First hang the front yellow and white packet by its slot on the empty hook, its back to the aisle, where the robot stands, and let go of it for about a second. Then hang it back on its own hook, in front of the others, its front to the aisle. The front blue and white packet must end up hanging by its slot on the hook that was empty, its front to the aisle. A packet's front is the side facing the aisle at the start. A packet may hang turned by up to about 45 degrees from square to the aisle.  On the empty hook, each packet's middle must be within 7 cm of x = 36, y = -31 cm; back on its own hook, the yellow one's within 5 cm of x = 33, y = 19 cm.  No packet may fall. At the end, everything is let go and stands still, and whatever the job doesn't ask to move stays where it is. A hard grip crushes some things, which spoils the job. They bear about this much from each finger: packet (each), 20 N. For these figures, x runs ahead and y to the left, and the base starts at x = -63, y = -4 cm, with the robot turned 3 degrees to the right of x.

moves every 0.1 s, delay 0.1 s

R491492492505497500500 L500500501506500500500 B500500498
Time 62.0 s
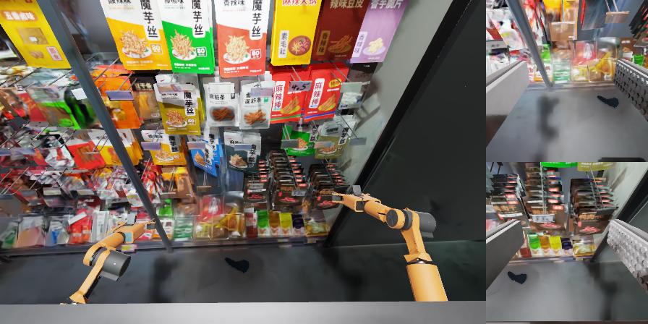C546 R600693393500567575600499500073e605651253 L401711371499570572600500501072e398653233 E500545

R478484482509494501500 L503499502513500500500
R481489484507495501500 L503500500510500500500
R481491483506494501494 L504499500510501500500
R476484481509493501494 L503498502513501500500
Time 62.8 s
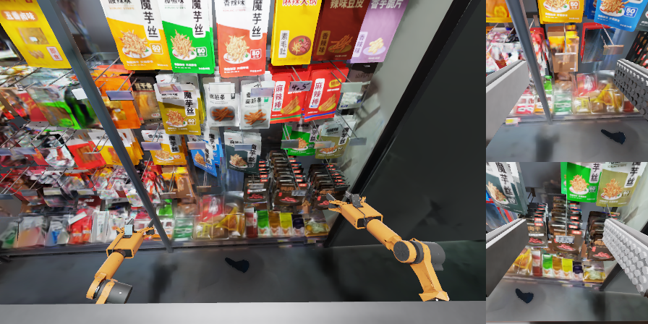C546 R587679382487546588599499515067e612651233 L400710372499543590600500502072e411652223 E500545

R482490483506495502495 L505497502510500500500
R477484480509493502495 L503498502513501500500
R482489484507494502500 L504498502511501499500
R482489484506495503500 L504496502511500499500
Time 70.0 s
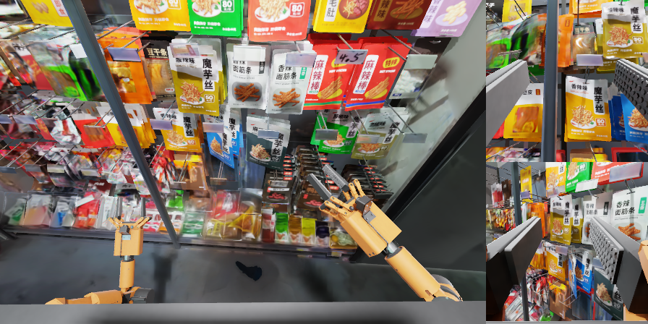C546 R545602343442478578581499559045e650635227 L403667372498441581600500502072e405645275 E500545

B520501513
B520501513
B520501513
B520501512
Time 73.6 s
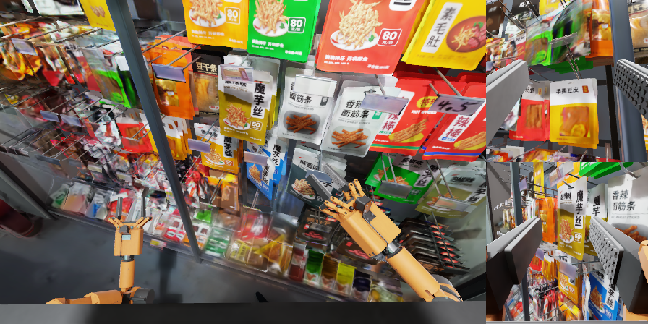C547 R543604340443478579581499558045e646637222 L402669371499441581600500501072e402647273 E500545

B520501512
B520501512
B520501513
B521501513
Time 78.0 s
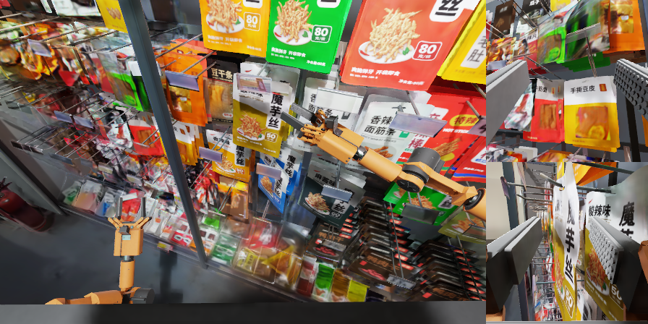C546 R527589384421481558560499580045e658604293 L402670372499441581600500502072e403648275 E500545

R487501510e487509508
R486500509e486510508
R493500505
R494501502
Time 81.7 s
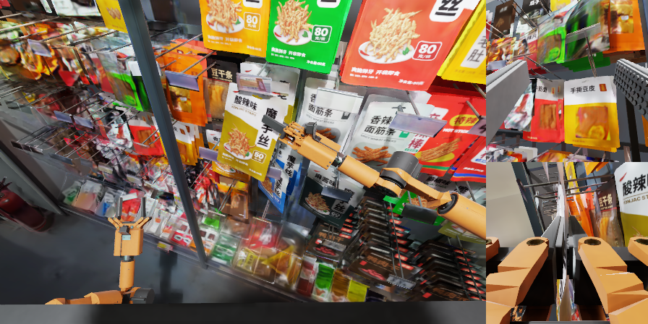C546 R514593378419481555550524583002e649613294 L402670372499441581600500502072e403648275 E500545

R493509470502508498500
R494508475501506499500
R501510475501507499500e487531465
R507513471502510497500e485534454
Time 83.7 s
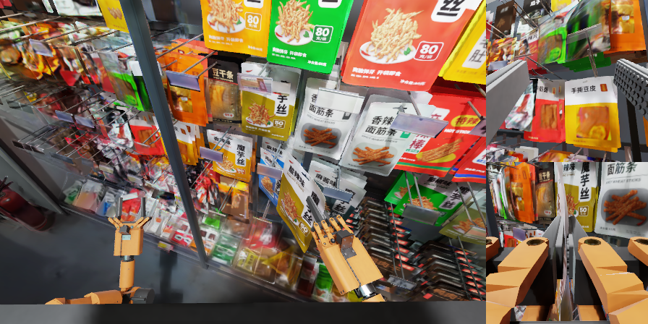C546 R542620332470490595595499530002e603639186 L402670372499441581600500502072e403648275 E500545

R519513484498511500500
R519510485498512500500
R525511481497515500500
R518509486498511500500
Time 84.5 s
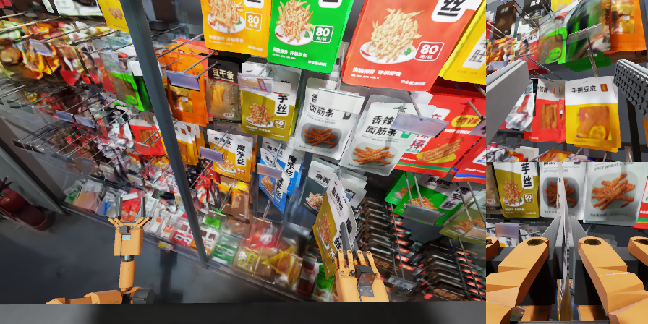C546 R561628318510497599600497490002e561609161 L402670372499441581600500502072e403648275 E500545

R525511483499515502500
R517509488498511501500
R517510490499511501500
R525514487500516500500e475493511
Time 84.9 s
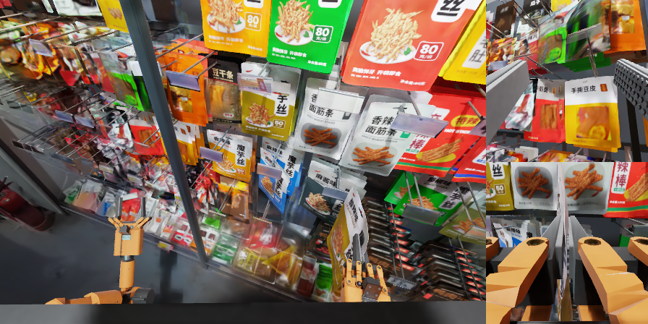C546 R568631313525497597597499475002e552602162 L402670372499441581600500502072e403648275 E500545

R527517488500518500500e485506513
R528517490501518501500
R526519492502518500500
R527519493503519500500e503535522
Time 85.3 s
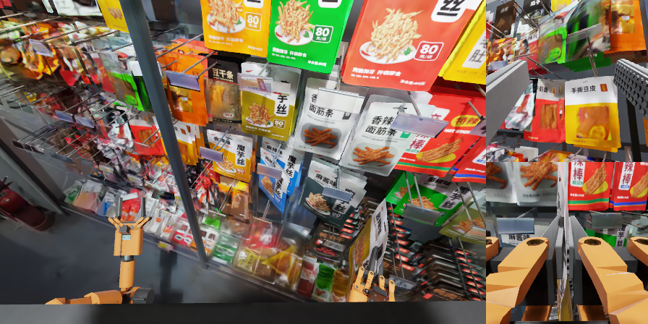C546 R581638308550497587587498450002e545605168 L402670372499441581600500502072e403648275 E500545

R527519495503518500500
R527518496503518499500
R526518499503518498500e503538535
R524517502503517498500
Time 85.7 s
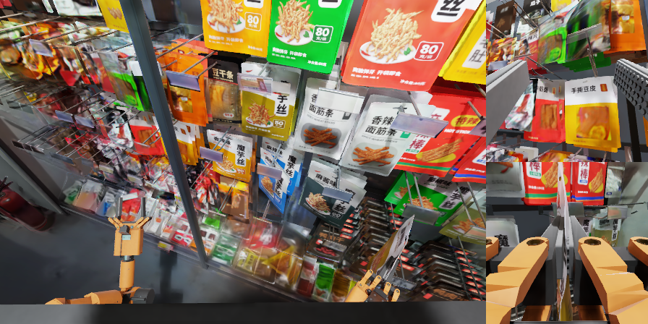C546 R593647306574492567567499426002e544621182 L402670372499441581600500502072e403648275 E500545

R522518506503518498500
R521516506503518497500e503535551
R517514509503516497500
R514512510502514497500
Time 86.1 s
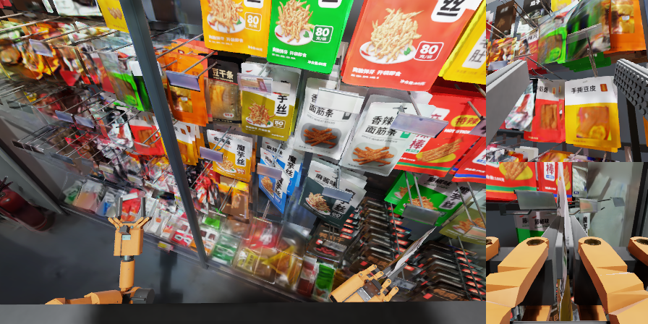C546 R602654308587487548548499412002e545633198 L402670372499441581600500502072e403648275 E500545

R511510507501511497500e510521539
R506504504501505499500e515517519
R505504504501504499500
R506506504501506498500
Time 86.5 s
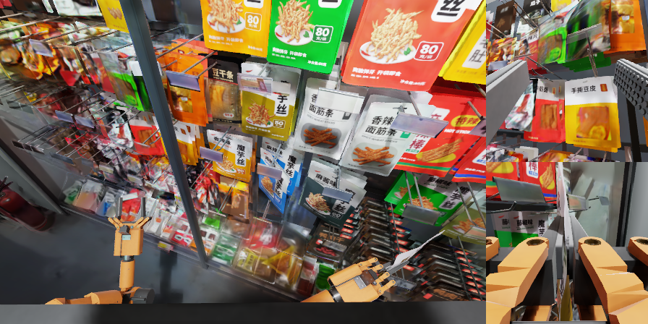C546 R606657310592483535536499407002e548641213 L402670372499441581600500502072e403648275 E500545

R505505504501505499500
R504504503500504499500e515512516
R504503502500504499500e519514515
R504503503501503499500
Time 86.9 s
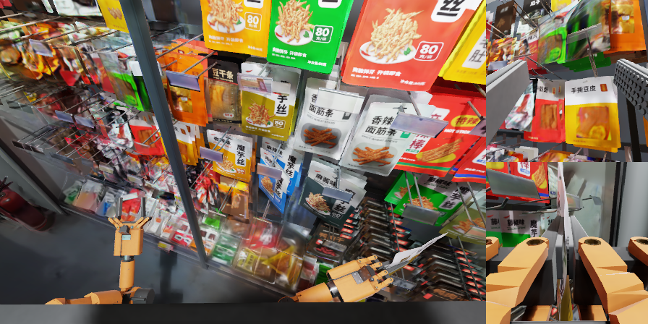C546 R608659312594482527527499404002e551644221 L402670372499441581600500502072e403648275 E500545

R504503503501503499500
R504503503501503500500
R503502502500503500500e511507511
Re512507506
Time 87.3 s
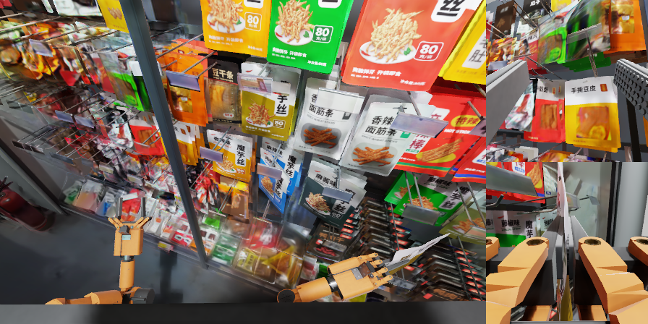C546 R609660313595481524524499403002e553646226 L402670372499441581600500502072e403648275 E500545

hold
hold
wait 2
R502509511495503499500
R505518523489506499500
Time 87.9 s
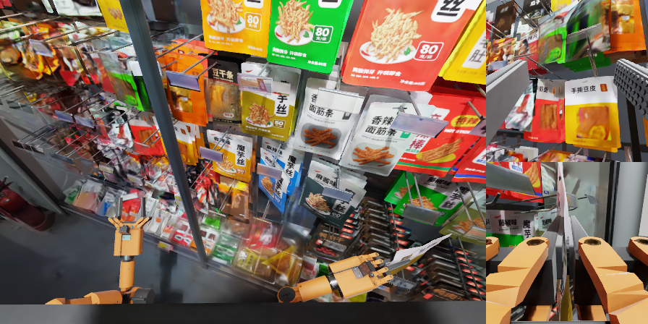C546 R610661314596481522522498402002e555648229 L402670372499441581600500502072e403648275 E500545

R504511517493504500500
R504508517494504500500
R506512523490506500500e507500542
R507509526492506500500e508499545
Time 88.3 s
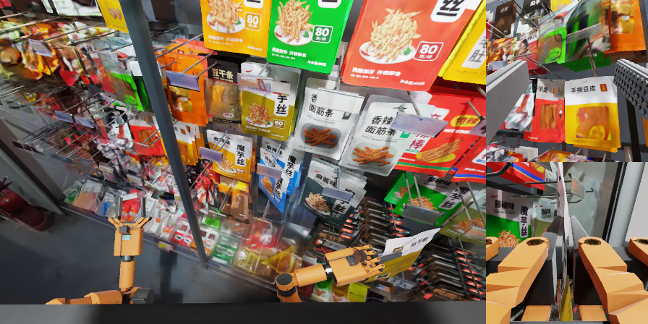C546 R612668324597483517513482403002e555647245 L402670372499441581600500502072e403648275 E500545

R507504527495505500500
R507502524496504500500
R507499521497503500500
R504498513
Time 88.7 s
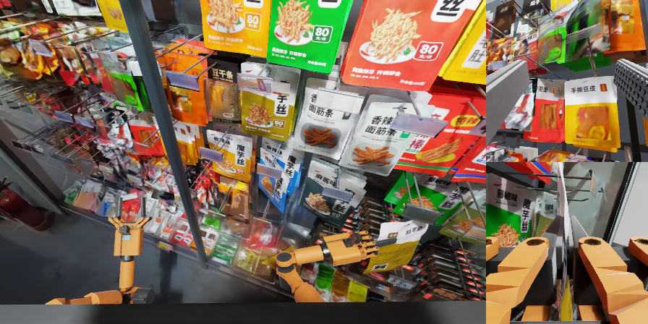C546 R614669334598484512508475403002e557646260 L402670372499441581600500502072e403648275 E500545

R502495507500501500500
R502492506500501499500
R502490504
R501488503
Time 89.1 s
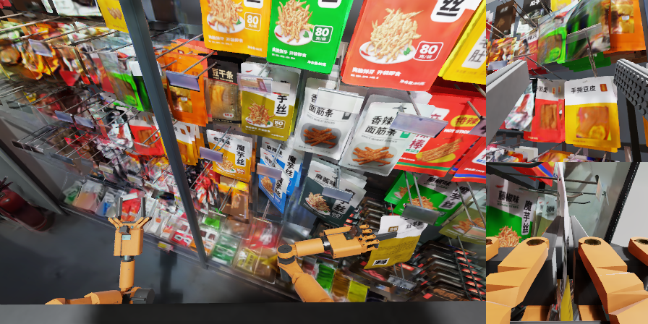C546 R615666336598484510506475403002e558645264 L402670372499441581600500502072e403648275 E500545

R501489502
R501489502
R500494501e506504499
Re506503501
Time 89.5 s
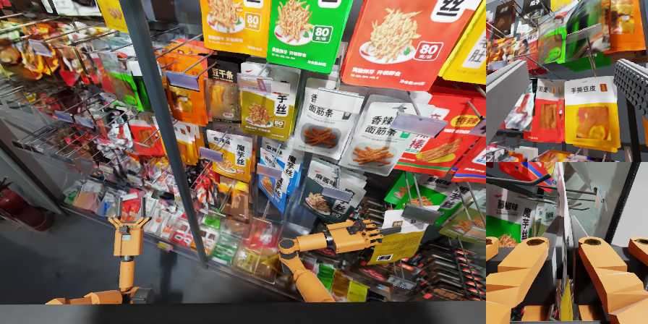C546 R616661337598483510506475403002e558645262 L402670372499441581600500502072e403648275 E500545

hold
hold
hold
R502500503
R504500506
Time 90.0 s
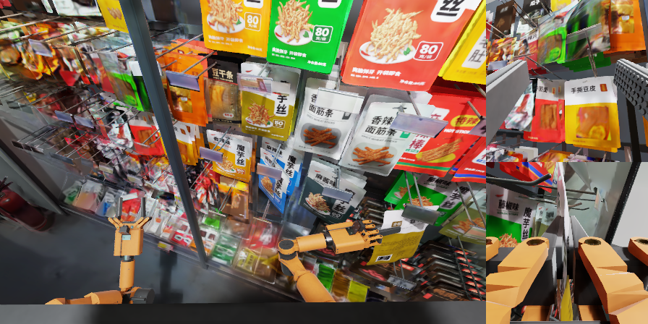C546 R616661337598483510506475403002e559646263 L402670372499441581600500502072e403648275 E500545

R502500504
R501501504
R502501505
R502500505
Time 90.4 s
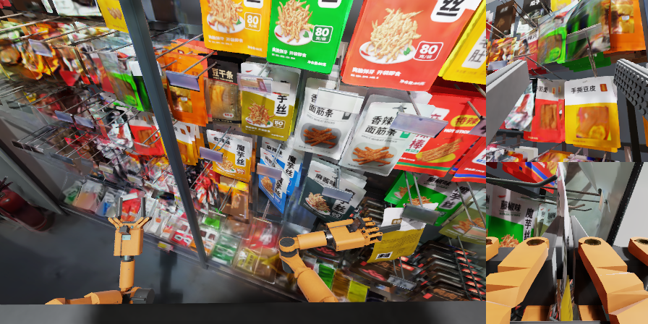C546 R617662340598483510506474404002e560645265 L402670372499441581600500502072e403648275 E500545

R502500505
R502500505
R502500505
R501500503
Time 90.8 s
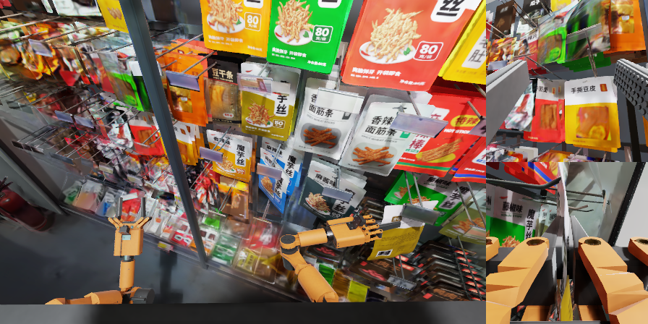C546 R618661341598483510506474403002e560645267 L402670372499441581600500502072e403648275 E500545

Re506502503
Re506502502
hold
hold
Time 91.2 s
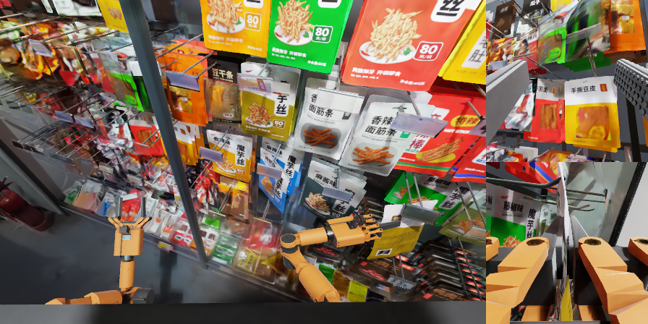C546 R618662342598483510506475403002e561645267 L402670372499441581600500502072e403648275 E500545

hold
hold
hold
hold
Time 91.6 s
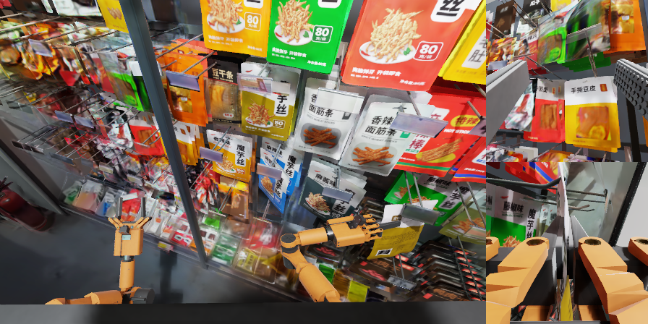C546 R618662342598483510506475403002e562645268 L402670372499441581600500502072e403648275 E500545

hold
R502505505503498501500
R504508510506496501500
R504509511507495501500
R504509511507495501500
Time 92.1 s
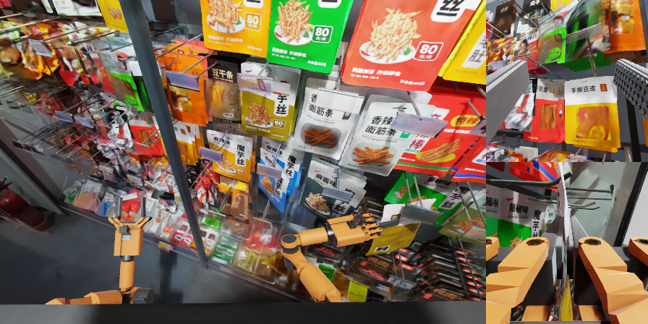C546 R619664345598484514511482402002e563645268 L402670372499441581600500502072e403648275 E500545

R504507511507495501500
R503504510506495502500
R502503508505496501500
R501502504503498500500
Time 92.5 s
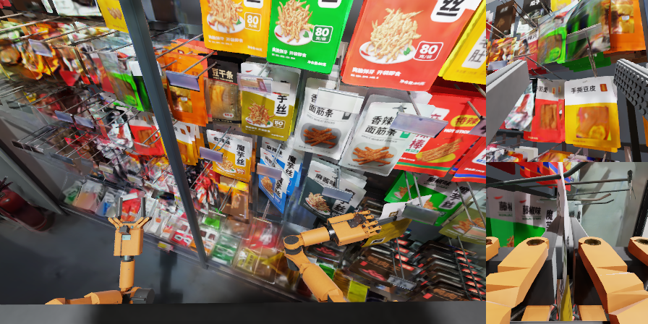C546 R620666349597484519518492402002e564646269 L402670372499441581600500502072e403648275 E500545

R502502503502499500500
R502502505503498501500
R502502505503497501500
R502502505503497501500
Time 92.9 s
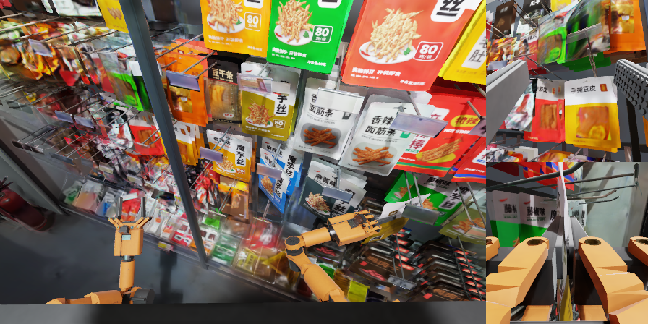C546 R621667351596484521521495402002e565646269 L402670372499441581600500502072e403648275 E500545

R502502505503498501500
R501502503
hold
hold
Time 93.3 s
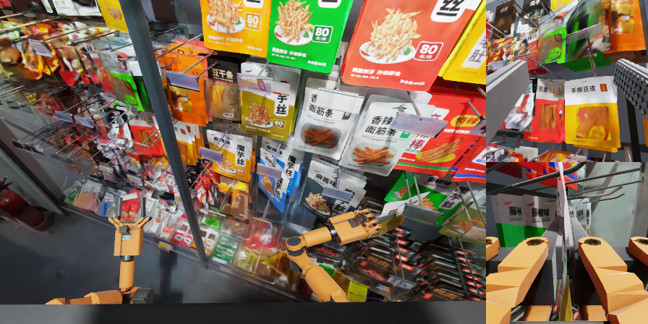C546 R621667352596484523523499403002e566646269 L402670372499441581600500502072e403648275 E500545

hold
hold
R500501500501500500530
R500500500501500500530
R500500500500500500521
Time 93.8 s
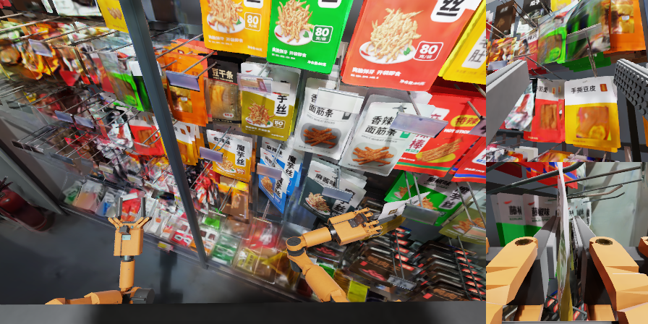C546 R621667352596484523523499403019e566646269 L402670372499441581600500502072e403648275 E500545

R500500500500500500505
hold
hold
hold
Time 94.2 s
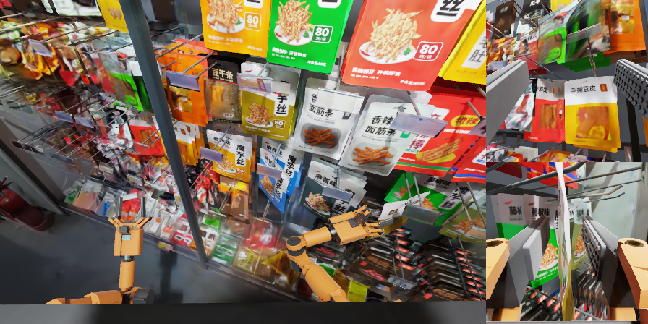C546 R621667352596484523523499403031e566646269 L402670372499441581600500502072e403648275 E500545

hold
hold
hold
hold
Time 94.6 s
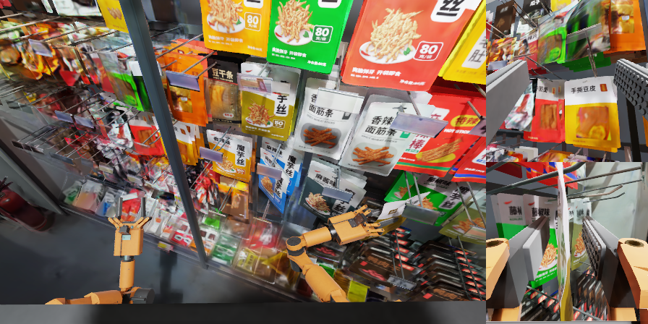C546 R621667352596484523523499403031e566646269 L402670372499441581600500502072e403648275 E500545

hold
hold
hold
hold
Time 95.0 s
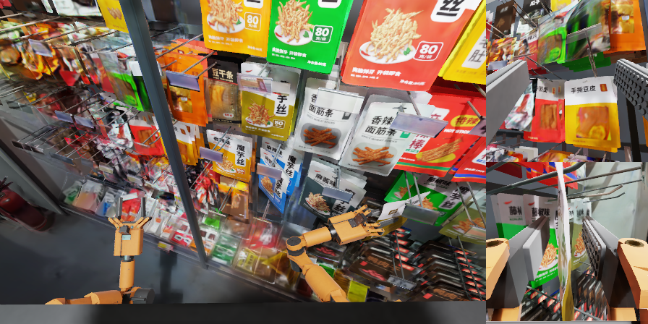C546 R621667352596484523523499403031e566646269 L402670372499441581600500502072e403648275 E500545

hold
hold
hold
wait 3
R500500501500499500475
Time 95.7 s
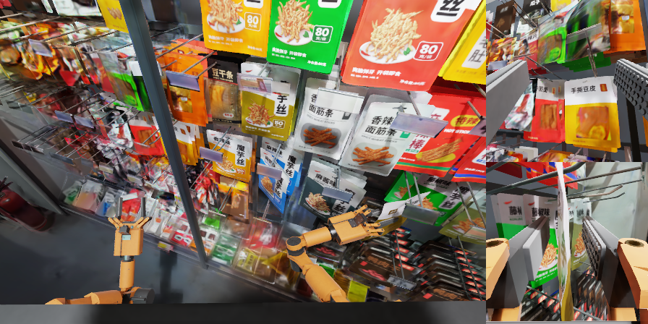C546 R621667352596484523523499403031e566646269 L402670372499441581600500502072e403648275 E500545

R500501500500500500475
R500501500500500500485
hold
hold
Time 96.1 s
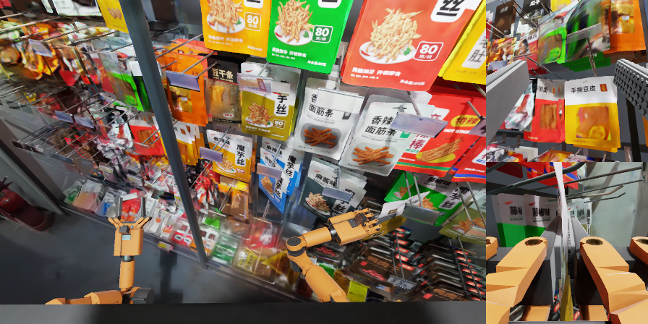C546 R621667352596484523523499403004e566646269 L402670372499441581600500502072e403648275 E500545

hold
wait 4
R500500500500500500496
hold
R497499492495505499500
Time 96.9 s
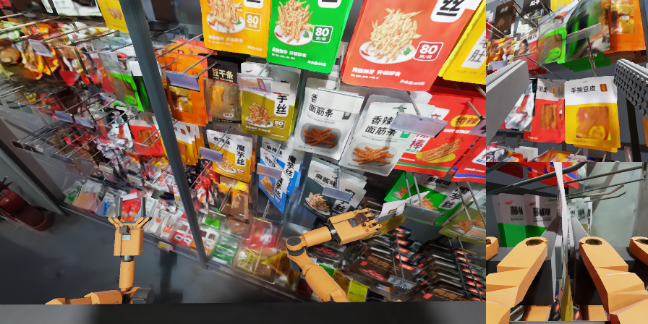C546 R621667353596484523524499403003e565646269 L402670372499441581600500502072e403648275 E500545

R494497484490509498507
R493495483491508499500
R494494484492506499500
R495494483492506499500
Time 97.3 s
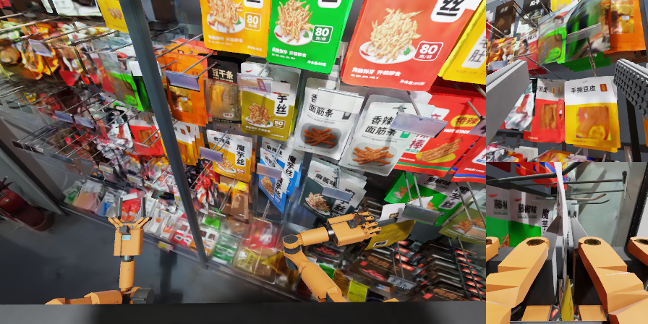C546 R620665347598484515513487402002e563645270 L402670372499441581600500502072e403648275 E500545

R494494483492505499500
R494495485494503499500
R495497486495502499500
R497506490497501499500
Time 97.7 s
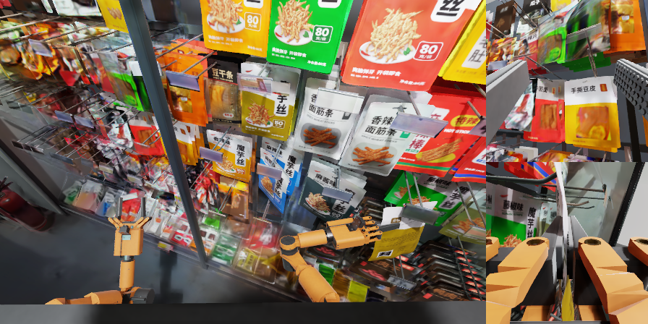C546 R617663339598484510506475403002e561646267 L402670372499441581600500502072e403648275 E500545

R499515493499501498500
R498516491500499497500
R497516489501498498500
R494509479503495499500
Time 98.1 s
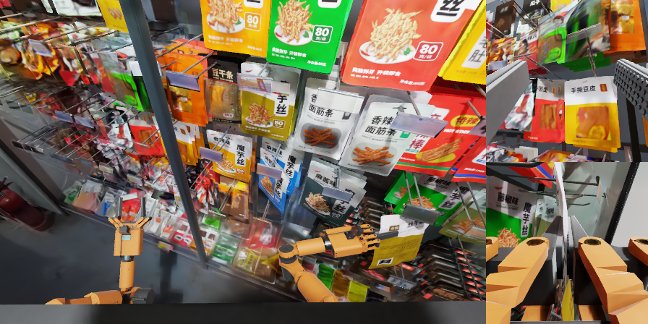C546 R616669335598481511506475403002e561647262 L402670372499441581600500502072e403648275 E500545

R490502471503491500500
R492501476502493501500
R490496477503492502500e511510453
R486490474505488503500e515510440
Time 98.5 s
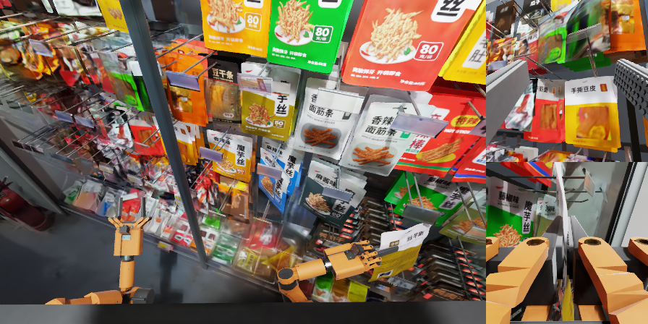C546 R612669326596481520516480403002e562650247 L402670372499441581600500502072e403648275 E500545

R491494482503492502500
R491491483502491503500
R486480482505485505500
R484477479505483506500
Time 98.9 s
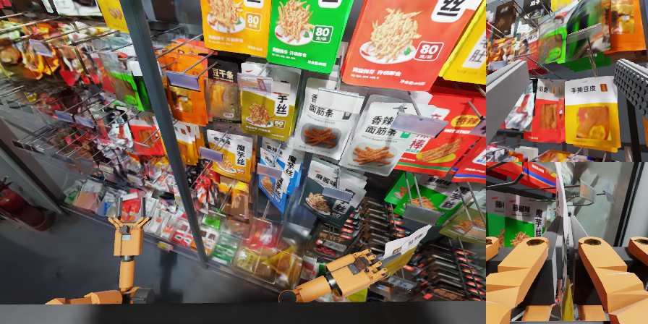C546 R606663317591485538536488408002e569651224 L402670372499441581600500502072e403648275 E500545

R482480478503483506500
R481478481503484506500
R480480484502484505500
R479480490501483504500
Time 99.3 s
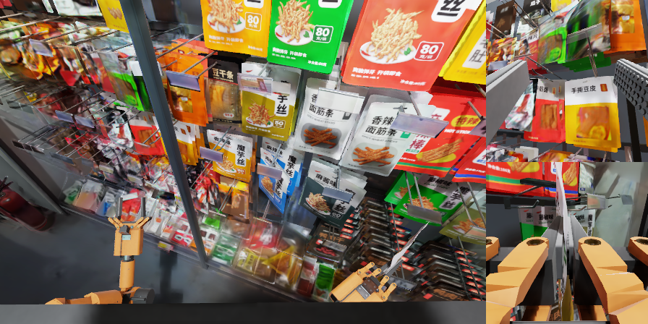C546 R599653309580490558559497419002e578648201 L402670372499441581600500502072e403648275 E500545

R477480494500483504500
R475481498499483503500
R473482503498482502500
R473482504497482502500
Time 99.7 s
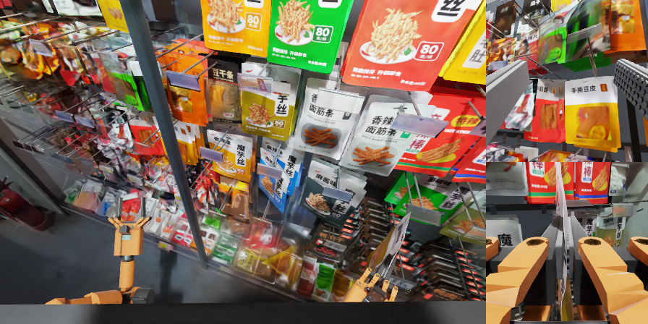C546 R589645308565494576576500435002e587643189 L402670372499441581600500502072e403648275 E500545

R473482505498482501500
R474483507499482501500
R473483509498482501500
R473485511499482500500e523492492
